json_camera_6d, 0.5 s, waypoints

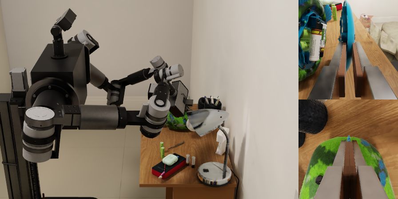R 191 64 2136, 52 54 66, -19 83 -53, 0. L 51 40 2253, -15 62 -77, -99 -7 14, 5. Camera 1083, 0 -90 -43
{"right": {"position": [0.191, 0.064, 2.136], "rotation": [0.834, -0.151, -0.530, -0.189, 0.825, -0.532], "gripper": 0.000}, "left": {"position": [0.051, 0.040, 2.253], "rotation": [-0.032, -0.781, -0.624, -0.988, -0.071, 0.138], "gripper": 0.005}}

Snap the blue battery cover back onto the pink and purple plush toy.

{"right": {"position": [0.191, 0.064, 2.136], "rotation": [0.834, -0.149, -0.531, -0.190, 0.826, -0.531], "gripper": 0.000}, "left": {"position": [0.085, 0.047, 2.251], "rotation": [-0.039, -0.786, -0.616, -0.938, -0.185, 0.295], "gripper": 0.000}}
